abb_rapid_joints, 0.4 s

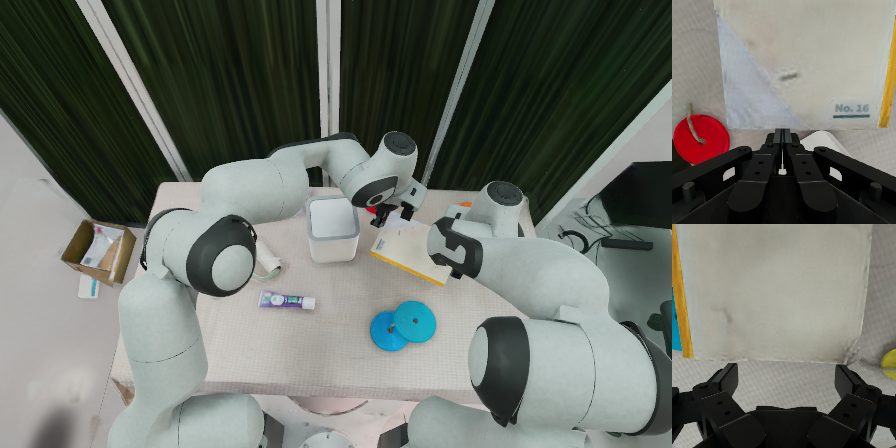R joints -28 0 22 -145 -1 145 -117, 459 -302 143, 0 -1 -100, 92 -40 1, 85. L joints 11 39 -50 -101 36 123 15, 557 -89 152, 0 1 -100, -92 39 0, 1. Camera -22 4 1163, 48 3 -88, 8 -100 1
T_ROB_R: MoveAbsJ [-27.7,0.2,21.5,-144.6,-0.7,145.1,-117.3], vmax, fine, tool0;
T_ROB_R: g_MoveTo 84.9;
T_ROB_L: MoveAbsJ [11.3,38.9,-50.1,-101.0,35.6,122.7,15.0], vmax, fine, tool0;
T_ROB_L: g_MoveTo 1.1;

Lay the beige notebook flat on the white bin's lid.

T_ROB_R: MoveAbsJ [-23.6,-3.1,24.8,-138.7,2.0,135.9,-115.2], vmax, fine, tool0;
T_ROB_L: MoveAbsJ [19.1,29.6,-52.2,-105.1,27.1,121.1,21.3], vmax, fine, tool0;
T_ROB_L: g_MoveTo 0.0;
